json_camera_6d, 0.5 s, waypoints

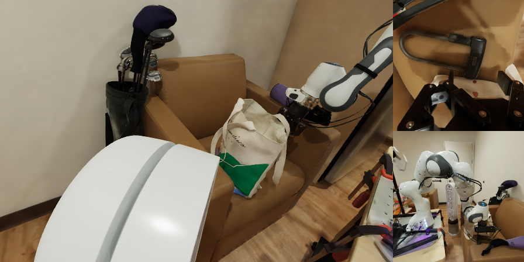R 398 9 934, -32 75 58, 38 66 -65, 72. Camera 486, 9 -80 -59
{"arm": {"position": [0.398, 0.009, 0.934], "rotation": [0.869, -0.008, 0.494, 0.375, 0.661, -0.650], "gripper": 0.072}}

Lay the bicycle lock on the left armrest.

{"arm": {"position": [0.345, 0.140, 0.999], "rotation": [0.832, 0.246, 0.498, 0.312, 0.535, -0.785], "gripper": 0.072}}
